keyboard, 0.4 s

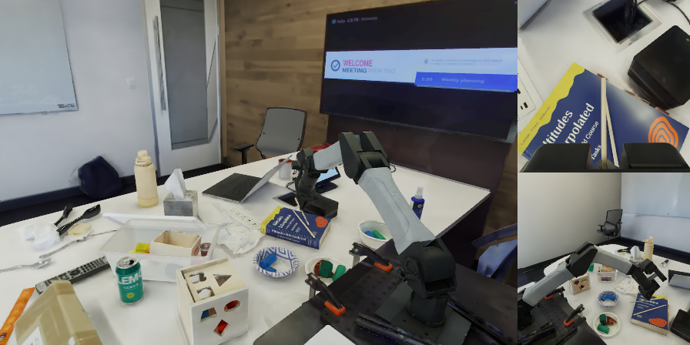R 182 523 1050, -9 79 61, 99 3 10, 3. Camera 642, 1 34 94, 100 -3 0

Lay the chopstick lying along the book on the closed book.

> a16 f26 w9 i1 q4 x3
